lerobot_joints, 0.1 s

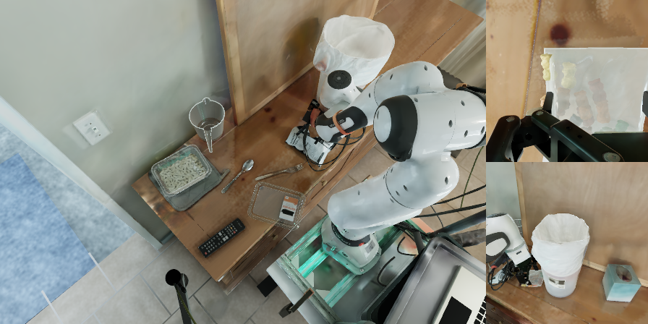R joints -30 -5 -7 -158 -34 164 68, 359 -255 27, 11 -23 -97, 95 30 3, 87. Camera 9 447 1073, 36 -28 -89, -64 -76 -2
{"j1.pos": -30.1, "j2.pos": -4.8, "j3.pos": -7.0, "j4.pos": -158.0, "j5.pos": -34.2, "j6.pos": 163.8, "j7.pos": 68.0, "grip.pos": 100}

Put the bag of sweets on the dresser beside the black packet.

{"j1.pos": -30.1, "j2.pos": -4.8, "j3.pos": -7.1, "j4.pos": -158.0, "j5.pos": -34.2, "j6.pos": 163.8, "j7.pos": 68.0, "grip.pos": 91}
